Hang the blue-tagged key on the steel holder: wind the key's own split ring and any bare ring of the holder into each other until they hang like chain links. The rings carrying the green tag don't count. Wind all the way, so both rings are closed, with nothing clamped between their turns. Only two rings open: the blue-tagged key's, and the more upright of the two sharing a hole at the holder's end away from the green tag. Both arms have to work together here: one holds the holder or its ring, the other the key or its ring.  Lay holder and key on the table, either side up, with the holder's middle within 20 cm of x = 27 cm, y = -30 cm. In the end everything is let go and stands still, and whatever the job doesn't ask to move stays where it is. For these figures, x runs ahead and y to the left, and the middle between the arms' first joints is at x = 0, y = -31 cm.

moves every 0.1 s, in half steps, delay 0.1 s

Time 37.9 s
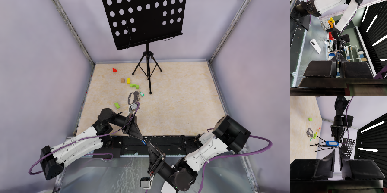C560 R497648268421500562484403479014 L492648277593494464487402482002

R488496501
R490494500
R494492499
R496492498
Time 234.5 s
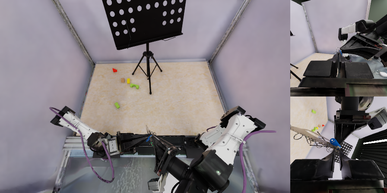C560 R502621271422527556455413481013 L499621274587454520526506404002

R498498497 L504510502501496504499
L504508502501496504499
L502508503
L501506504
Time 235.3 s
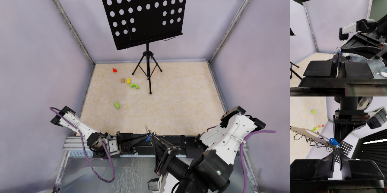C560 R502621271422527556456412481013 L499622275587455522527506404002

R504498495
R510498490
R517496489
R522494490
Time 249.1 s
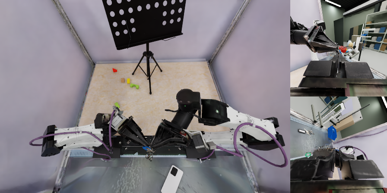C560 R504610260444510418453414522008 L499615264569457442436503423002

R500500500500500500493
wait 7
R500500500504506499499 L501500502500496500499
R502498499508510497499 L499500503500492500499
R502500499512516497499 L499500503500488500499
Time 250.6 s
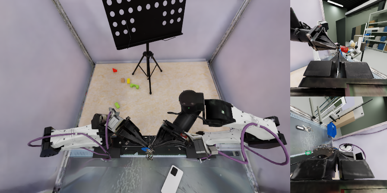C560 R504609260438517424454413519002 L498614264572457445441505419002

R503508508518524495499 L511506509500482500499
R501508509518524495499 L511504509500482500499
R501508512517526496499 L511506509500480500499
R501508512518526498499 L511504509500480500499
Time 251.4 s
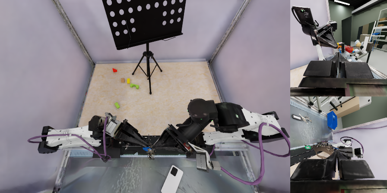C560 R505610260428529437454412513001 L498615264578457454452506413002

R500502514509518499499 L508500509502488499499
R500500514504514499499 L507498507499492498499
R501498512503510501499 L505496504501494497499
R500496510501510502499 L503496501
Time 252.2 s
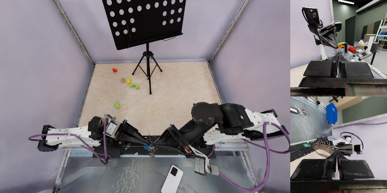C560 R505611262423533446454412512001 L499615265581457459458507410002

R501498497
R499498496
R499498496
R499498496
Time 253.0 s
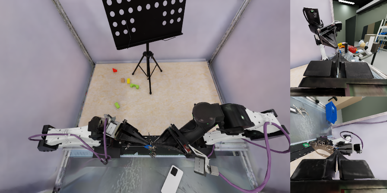C560 R505611262422532446454412513001 L499615266581457460458507409002

hold
hold
hold
hold
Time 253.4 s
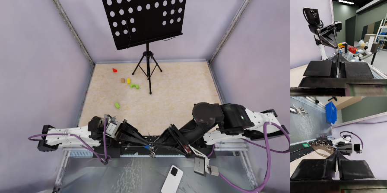C560 R505610262422532446455412513001 L499615265580457459458507410002

R500500500503504498499 L499500503500498500499
R499500503508510497499 L499500506498494501499
R499500506512516497499 L500500507498490501499
R497500517514522495499 L502500511498488501499
R497498524515526494499 L504500517498482501499
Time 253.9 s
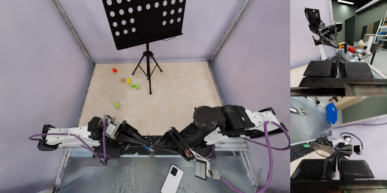C560 R505611259422534447455411510001 L499615264580457459457507410002

R499498530517530493499 L505502521498480501499
R499500530517530493499 L506502523498480501499
R498500533517530493499 L506504523499480503499
R499500534517530493499 L507504524499478503499
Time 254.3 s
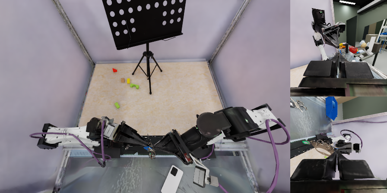C560 R505610259419538456455411507001 L499615265582456462462508408002

R499500534517530493499 L507504524499478503499
R500500532518530495499 L504504524499478503499
R501498533518530495499 L505502525499478503499
R501498533519530496499 L504502524499478503499
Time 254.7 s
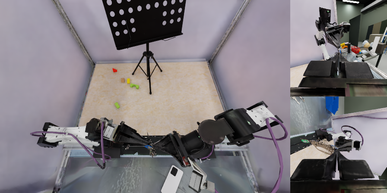C560 R504611260417542464454412505001 L499615266584456467466508406002

R500496536519530496499 L504502524498480501499
R501494533518530498499 L504500524498478501499
R502494535518532498499 L503500525498478501499
R502494535519530499499 L504500524499478503499
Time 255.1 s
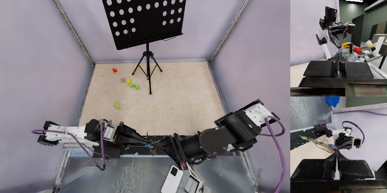C560 R504611261415545474453412502001 L499615267585456471472507404002

R502494535519530499499 L503502525499480503499
R503492537519530499499 L504500527501478502499
R502490535520530501499 L503498525500480500499
R503488532516526501499 L500498522500482500499
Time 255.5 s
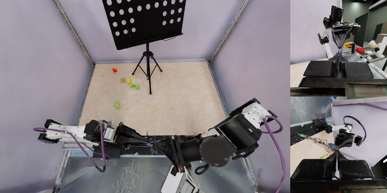C560 R504612262413547485452412499001 L499615268587457476477507403002

R504488531510520500499 L501498519500486500499
R505488528506516501499 L500498517500488500499
R505486525504512502499 L500498514501490502499
R504488524504512502499 L499500513501492502499
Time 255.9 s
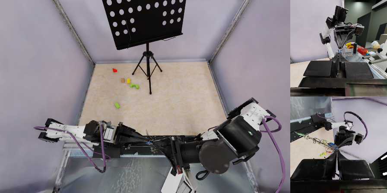C560 R503612263413548491452412499001 L499615269588456480481507402002

R505488521504510502499 L500500510501494502499
R505488518503508501499 L500498507
R502490513503506501499 L501498504
R500494507
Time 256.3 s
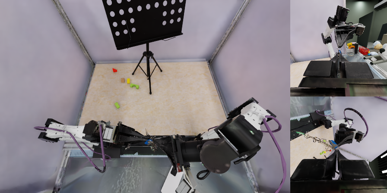C560 R504611265412548495452412499001 L498615270588456482484508402002

R499496506
R499498503
R499496503
R499496503 L501496497
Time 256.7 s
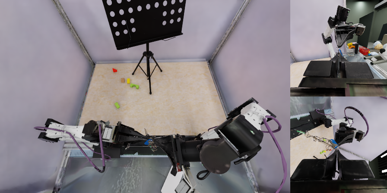C560 R504611265413548496452412499001 L498615270588456482484508402002

R498496501 L501496497
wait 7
R498500501504504502500 L499500503499496498499
R499500506510510500500 L499500506497490499499
R497502509513514501499 L500500510497486499499
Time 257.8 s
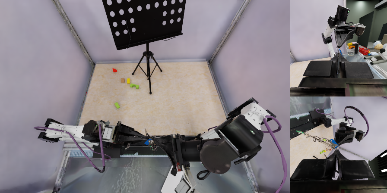C560 R504611266412548497452412499001 L498615271588456483484508402002

R496502512517518500500 L500502510498482501499
R496504515517520500500 L501504512501480502499
R497506517519520499499 L500506514501478502499
R500506517517520500500 L500506517501478502499
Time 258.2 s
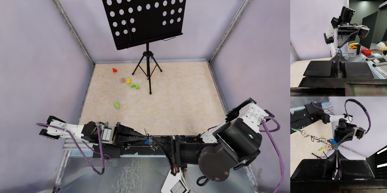C560 R503611267412547507453412495001 L498614271589456489491507401002

R501506519517520500500 L501506519498476501499
R501506519518520502500 L501506519498476501499
R500508517520520501500 L501508519499476503499
R500510517520522501500 L504510519501478502499
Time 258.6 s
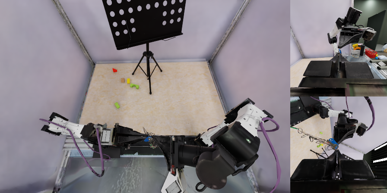C560 R503610269412544516454411492001 L498613273589455498500506400002

R500512517520522501500 L502512518502478503499
R500514517521522503500 L503514515501478504499
R499516516521520503500 L505514514501478504499
R499516516521522503499 L505516514501478504499
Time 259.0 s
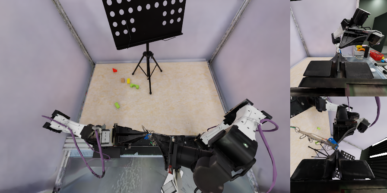C560 R502610271413541527455411490001 L498613274589454506509505401002

R497516514523522501500 L503514515501478504499
R497514509519516499500 L502516511501484504499
R499516506514512500500 L503518508502488506499
R501516504511508498500 L502518506503492505499
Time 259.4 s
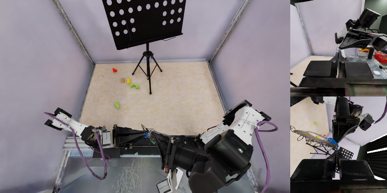C560 R502609272414537535456411487001 L498612276588454513516504401002

R501516502508506497500 L503518501503496505499
R502516499507504495500 L503518498503498505499
R502516499507502495500 L503520498
R501518497507502495500 L505520497
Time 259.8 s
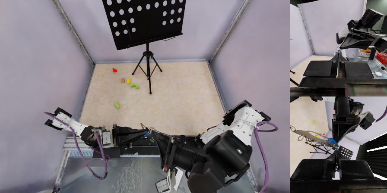C560 R502609273415536538457411487001 L498612277588454514518505402002

R499516498505500497500 L505520497
R499512498 L504518495
R499508498 L502512496
L501506497
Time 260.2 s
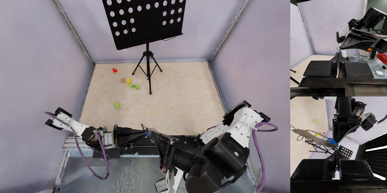C560 R502612273415536539455412485001 L498614276588455514519506402002

L499504498
L499504498
hold
hold
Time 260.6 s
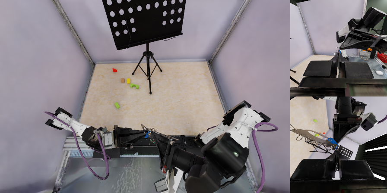C560 R502612272415536539455412485001 L498614276588455514519506402002

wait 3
R501500504503504501500 L501502504500494500499
R500502507507508503500 L500500507499488498499
R499502513511512505500 L501500512497482499499
R500502517516514506500 L501498516497478499499
R501498523517516508500 L501494519496476498499
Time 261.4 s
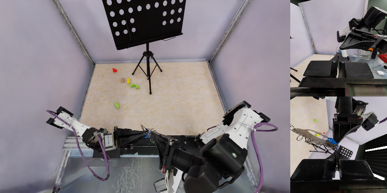C560 R501613273416535541455412483001 L498615276588456518523507403002

R503492525517516510500 L499492523496476498499
R503490525517516510500 L497492524498474497499
R501490523517516510500 L497492524498474497499
R501490523517518510500 L496492522497474495499
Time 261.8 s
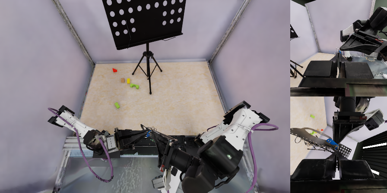C560 R502614274417529547457412479001 L499615278586456526532507406002

R500492524517518510500 L496492522495476496499
R499492520513516508500 L496492519495482496499
R500490517509512506500 L496492515496488498499
R499490513505508504500 L495492511498492497499
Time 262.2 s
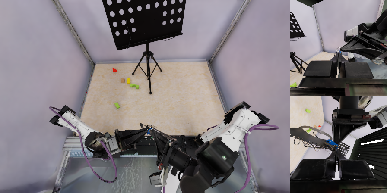C560 R502614276418524552459412476001 L499615280583456534540506409002

R500492510505506504500 L496494508498494497499
R501496509504506502500 L498496508
R501496509506506501500 L500498507
R501496509503506501500 L499498506
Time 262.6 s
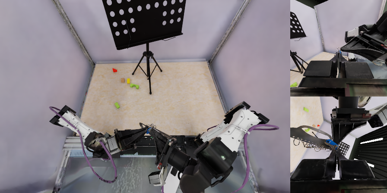C560 R501613277418522553460411476001 L498614280582455535542505409002

R502498506 L499498506
R501500504
hold
hold
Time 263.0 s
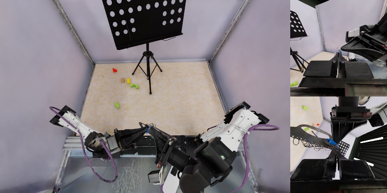C560 R502613277419522555460411476001 L498614281582455537543504410002

hold
hold
hold
hold
hold
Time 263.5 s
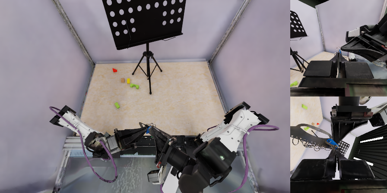C560 R502613278420521556460412476001 L498614281582455537543504410002

hold
R500500500500502500500
R500500500501504502500
R498500501503506501500
R499498503502508503500
R499498503502508503500
R501496504501508504500
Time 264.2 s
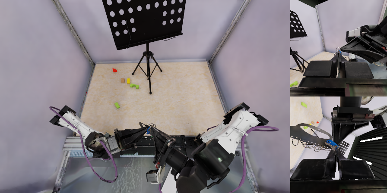C560 R501614277422520559458413474001 L498615280582456536543505410002

R501496504501508504500
R501494504499510506500
R501494504499510506500 L501496497
R501494504499510506500 L501496497
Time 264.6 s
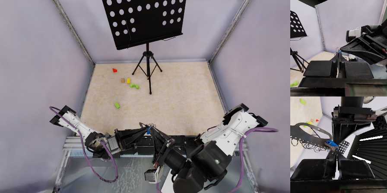C560 R501614278424519562458413474001 L498615280582456536543505410002

R502492506499506506500
R503492505499504506500 L499496498
R503492505 L499496498
R503492505 L499496498
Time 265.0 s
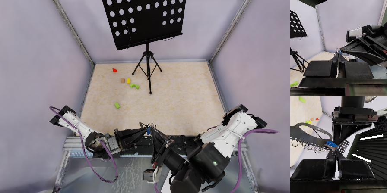C560 R501614278425518563457413475001 L498615280582456536543505410002

R502492503
R502494503
R502494503
R501496502
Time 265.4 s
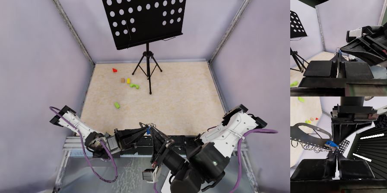C560 R501613278425517564459412476001 L498614281582455537543504410002

R503496501
R503498501
hold
hold
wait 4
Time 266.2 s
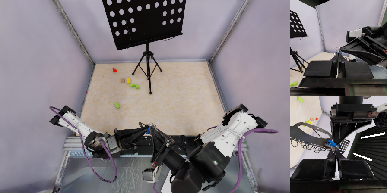C560 R501613278425517564460412476001 L498614281581455537543504410002

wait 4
L500500500501498502499
R500500500498500501500 L500500500504496502499
L500500500504492502499
R501500502 L500500500505490504499
L500502500505490504499
R499500503501502502500 L498502501503490505499
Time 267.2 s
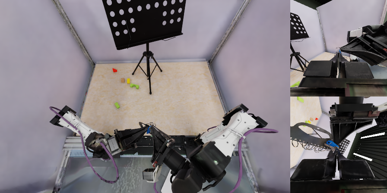C560 R501613279425517564460411476001 L499614281581455538546508412002

L497504499503490505499
L497504499502490506499
L498504501502490506499
L498506501502490506499
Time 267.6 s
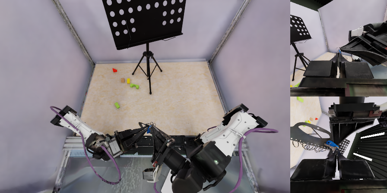C560 R501612279425517564460411476001 L499613281580455540550512414002

R499504503 L498506501503490505499
R499504503 L497506499502490506499
L497506499502490506499
R499500503498502501500 L497504499501490504499
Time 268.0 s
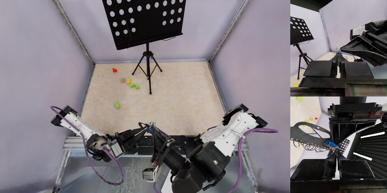C560 R501613279425516564460411476001 L499614281580456542553516417002

L497504499499492503499
L497504499
L497506499
L496506498
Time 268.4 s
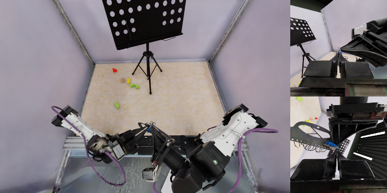C560 R501613279425516565461411476001 L499613281579456544556519419002

L498506497
L498506497
hold
hold
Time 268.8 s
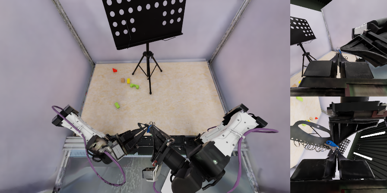C560 R501613279426516565460411477001 L498614281578457545556517419002

hold
hold
L503502498
R497496499
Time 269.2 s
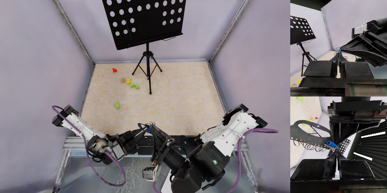C560 R501613279426516565460411477001 L499614281578457545556517419002

R499496498 L503502498
R499496498 L503502498
L503502498
R498496501 L502504499
L502502499
L502504499
R498498501 L503504498
L503504498
L503504498
hold
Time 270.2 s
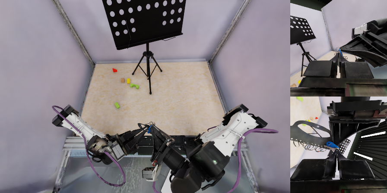C560 R501613279426516565461411477001 L498614281578457545556516419002

hold
hold
hold
hold
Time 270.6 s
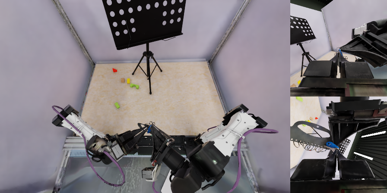C560 R501613279426516565461411477001 L498613281578457545556516419002

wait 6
R498502501
hold
R498502504
R498502504
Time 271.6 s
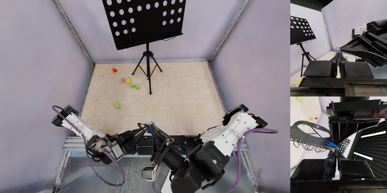C560 R501612279426516565461411477001 L498613281578456545556516419002

hold
hold
L502504499
hold
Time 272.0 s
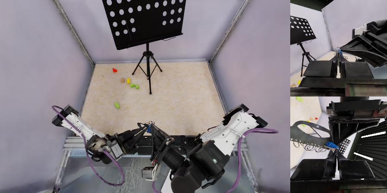C560 R501612280425516565461411477001 L498613281578456545556516419002

hold
hold
hold
hold
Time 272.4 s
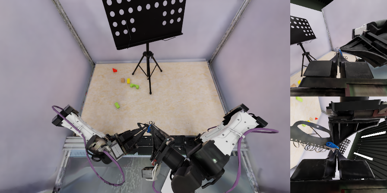C560 R501612280425516565461411477001 L498613281578457545556516419002

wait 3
R500502500
R500504500
R500504500
R503504501
R503504501
R503504501
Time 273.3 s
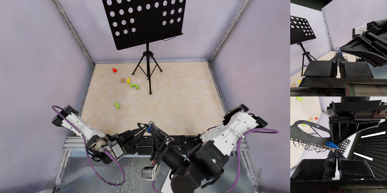C560 R501613280426516565460411477001 L498614281578457545556517419002

R503504501
R503504501 L501496497
R503504501 L501496497
R503502501 L501494497
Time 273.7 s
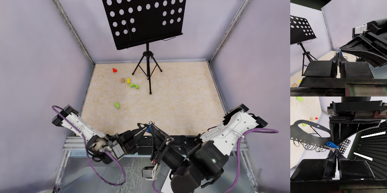C560 R501613280426516565460411477001 L498614281578458546556517419002

L499494498
L499494498
L499494498
L499494498
L499494498
L499494498
L499494498
L499494498
L499494498
L499494498
L499494498
L501496497
L501496497
L501496497
L501496497
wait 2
R501502502500500500514
R501502502500500500509
R500502500500500500507
